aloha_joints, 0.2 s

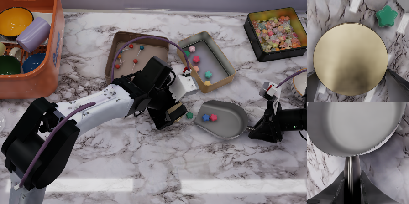R joints -18 113 67 -56 -55 -79, 312 -281 33, 14 82 -56, 85 -39 -35, 15. L joints -39 122 84 -17 17 21, 374 -31 24, 25 -56 -79, -91 -41 1, 82. Camera -5 -1 849, 44 1 -90, 4 -100 1
[-0.676, 2.126, 1.469, -0.290, 0.299, 0.368, 0.97, -0.318, 1.972, 1.169, -0.969, -0.963, -1.387, 0.18]

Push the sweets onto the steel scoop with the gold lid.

[-0.676, 2.123, 1.474, -0.293, 0.302, 0.368, 0.49, -0.316, 1.973, 1.165, -0.967, -0.970, -1.389, 0.14]
